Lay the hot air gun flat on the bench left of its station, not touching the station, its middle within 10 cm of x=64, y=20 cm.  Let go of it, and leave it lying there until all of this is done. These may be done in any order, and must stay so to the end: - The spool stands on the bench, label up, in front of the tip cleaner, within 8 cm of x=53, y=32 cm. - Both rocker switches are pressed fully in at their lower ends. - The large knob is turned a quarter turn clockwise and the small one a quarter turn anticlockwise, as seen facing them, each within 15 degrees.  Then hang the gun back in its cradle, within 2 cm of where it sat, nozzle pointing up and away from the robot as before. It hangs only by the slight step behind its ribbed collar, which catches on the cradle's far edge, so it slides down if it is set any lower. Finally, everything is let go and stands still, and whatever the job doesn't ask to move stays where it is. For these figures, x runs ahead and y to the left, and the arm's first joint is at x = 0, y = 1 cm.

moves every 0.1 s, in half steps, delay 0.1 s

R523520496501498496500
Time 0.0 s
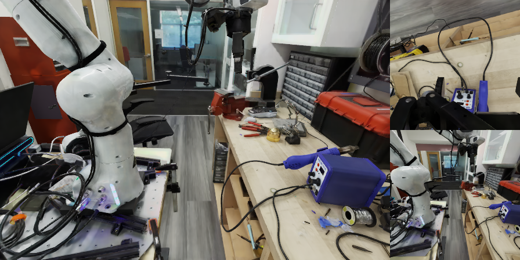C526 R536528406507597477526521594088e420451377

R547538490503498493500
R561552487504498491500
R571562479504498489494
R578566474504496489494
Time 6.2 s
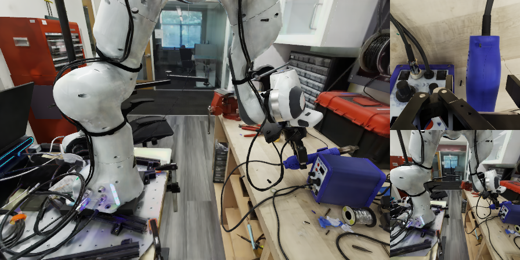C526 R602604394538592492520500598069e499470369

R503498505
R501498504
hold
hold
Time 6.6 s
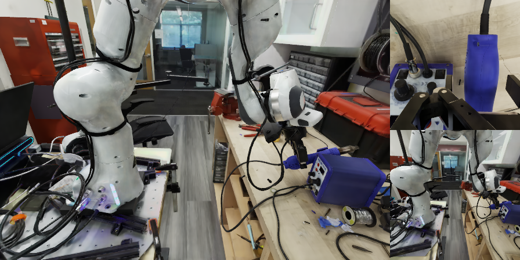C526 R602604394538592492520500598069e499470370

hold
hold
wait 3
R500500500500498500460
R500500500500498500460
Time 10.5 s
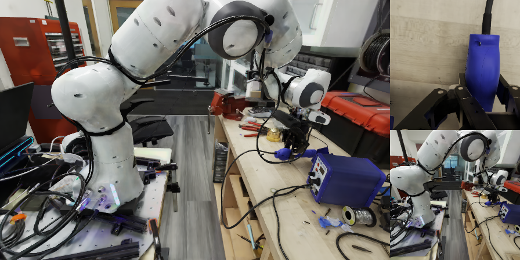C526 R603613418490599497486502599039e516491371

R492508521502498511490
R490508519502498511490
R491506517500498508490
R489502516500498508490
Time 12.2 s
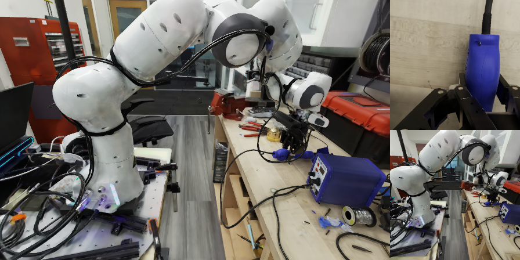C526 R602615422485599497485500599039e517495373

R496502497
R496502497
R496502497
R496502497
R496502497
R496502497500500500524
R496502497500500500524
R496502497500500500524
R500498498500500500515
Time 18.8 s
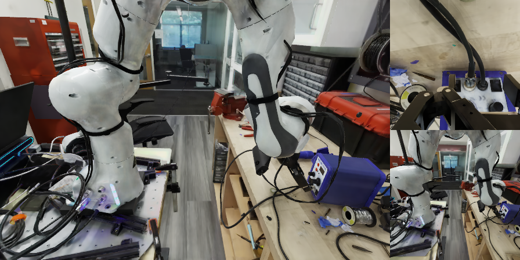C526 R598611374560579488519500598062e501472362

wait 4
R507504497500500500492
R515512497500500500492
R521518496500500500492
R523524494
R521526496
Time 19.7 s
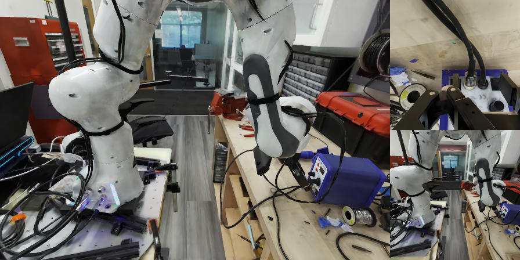C526 R599611374560579488520500598053e501472362

R521524496
R523520496
R523516496
R521514496
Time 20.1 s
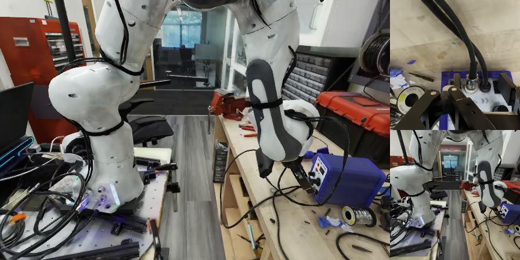C526 R601613373561579488520499598051e503474361

R515516497498498502505
R511516496498498502505
R509516496498498502506
R509516496
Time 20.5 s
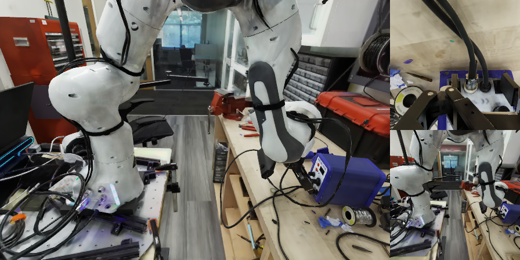C526 R602614374561579488520499598057e504475361

R509514496
R509512496
R509512496
R509512496
R509510496
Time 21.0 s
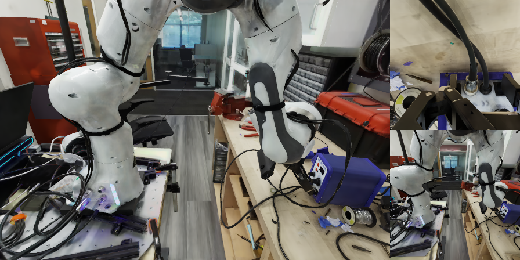C526 R602615374560579489520499598059e505476361

R509508496
R509506494
R509504496
R509502496
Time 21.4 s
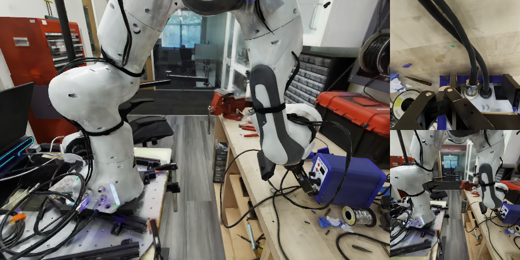C526 R602616374560579489519499598059e505476360

R509500496
R507500497
R505498497
R502494498
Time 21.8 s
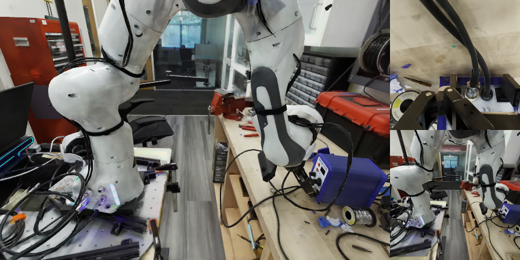C526 R603617373560579489519500598059e506477360

R502492498
R502492498
R502492498
R502492498
R502492498
R494490499
R487490502
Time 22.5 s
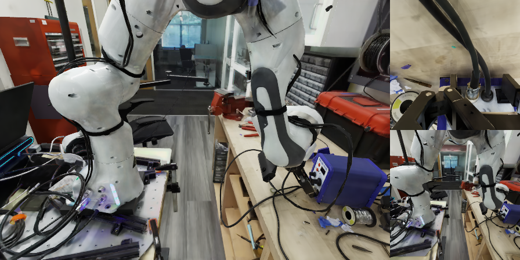C526 R603617373560579489519500598059e506478360

R481488503498500498505
R475486503498500498505
R462476505498500498508
R451464509500500500505
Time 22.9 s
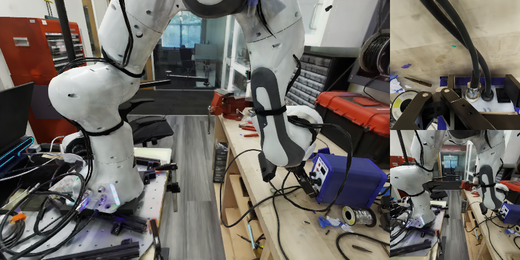C526 R604617373560579488519500598065e506477360

R435446512
R418436513
R404428514
R393426515
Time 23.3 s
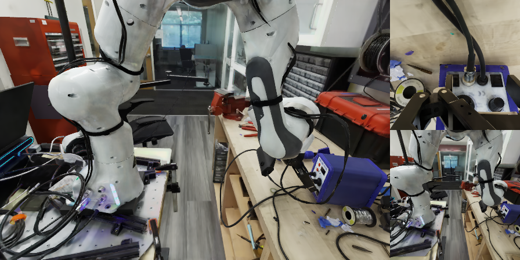C526 R601610374562578488519501598069e501472361

R402444510488502508500
R413464508473502513500
R428484505458502517491
R440498503450500517491
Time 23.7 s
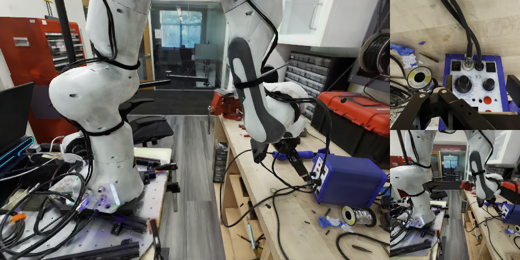C526 R595601375560578482520508598067e493464365

R445506500448500519489
R450508495446500518500
R455508491446500518492
R461510493446500518500
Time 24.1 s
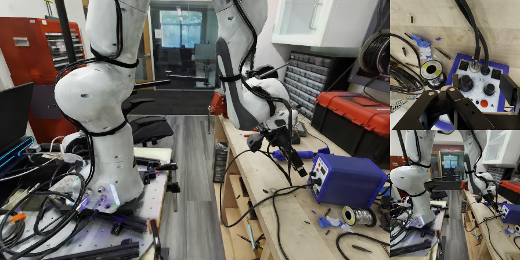C526 R592600376555575463520531593055e491463371

R464514495446498518492
R470518498448498519495
R479520502448498517493
R487522504448500517500
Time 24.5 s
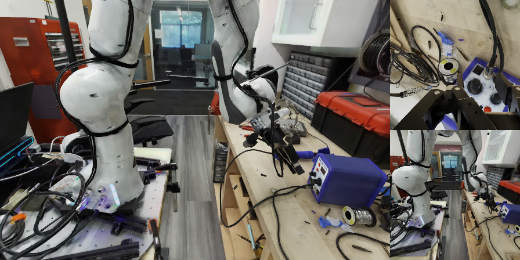C526 R588599373549563440517560578044e493465378

R491522504450500515493
R495524505452500515500
R497524506459500513500
R499524504463500511500
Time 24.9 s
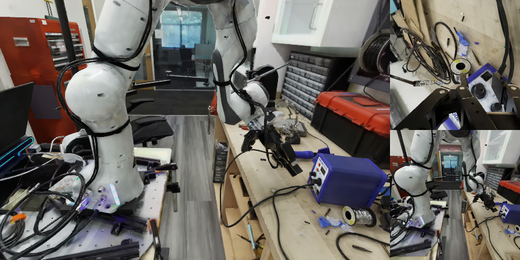C526 R587599373545551427514578562036e497470384

R504522501468500510500
R507522497470500509500
R511520496470498509500
R513520494470498507500
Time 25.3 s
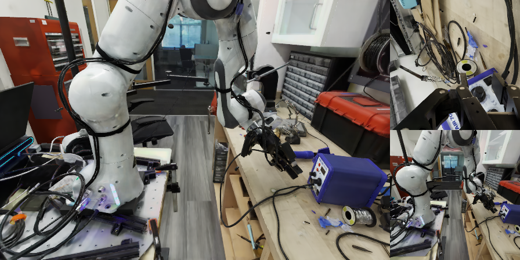C526 R588600372542538418509589545036e503477389

R518520493477498506500
R524520492483498503500
R528518491489498502500
R530516489494498501500
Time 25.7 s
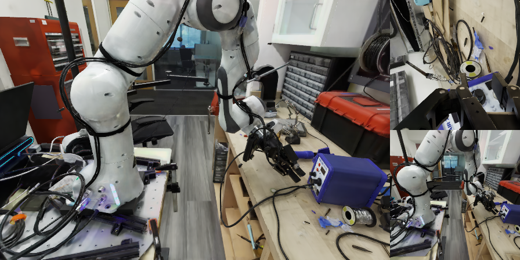C526 R590602370541530414507593536036e506482391

R532514490496496501500
R530514491496496499500
R523514496498494500500
R523516498498494500500
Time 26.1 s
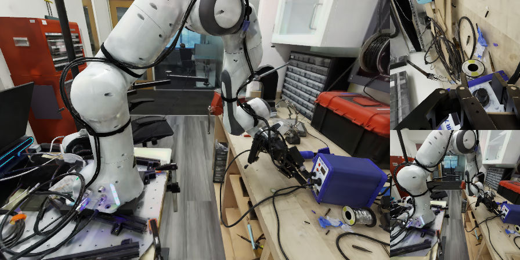C526 R594602368539529413507594534036e508485391

R522516500498494500500
R522516500498492500500
R525516499498492500500
R525516499500492500500
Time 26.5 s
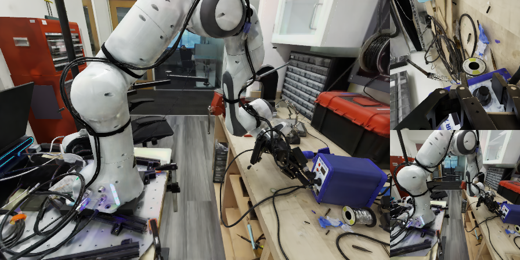C526 R596602367539528412508594534036e509486391

R523516498500492500500
R518516499500492502500
R514518503500492502500
R511518504502492502500
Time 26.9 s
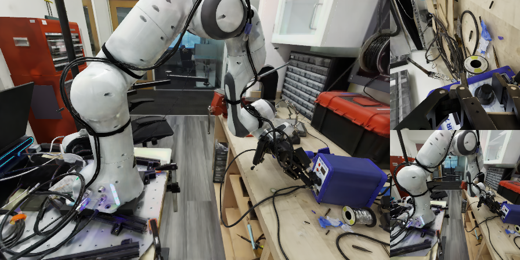C526 R598602366539527412508594533036e509487391

R509518506502492500500
R509518506502492500500
R507518505502492500500
R505518505502494500500
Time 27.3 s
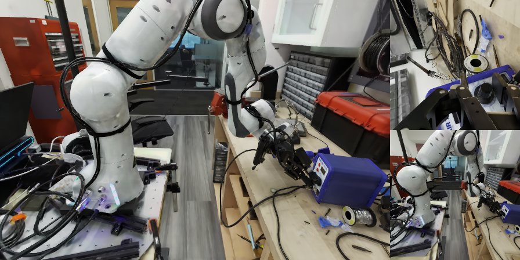C526 R599602366540527413507594533036e509487391

R504514503
R502508500
hold
hold
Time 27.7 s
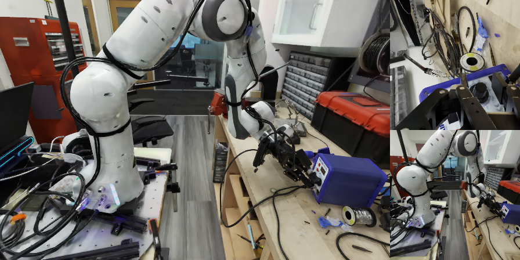C526 R599604366542528413505594533036e510488391

R500504502
R500504502
R500504502
R499504504
R499502504
R499502504
